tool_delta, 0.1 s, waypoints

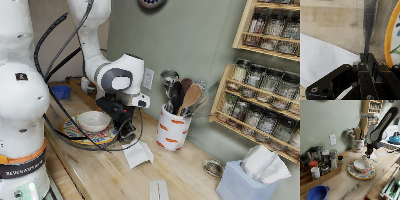R -38 469 674, -1 100 -1, -69 0 73, 11. Camera 513, 7 38 92, 98 -18 0

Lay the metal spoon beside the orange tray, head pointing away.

R502491526501500497490
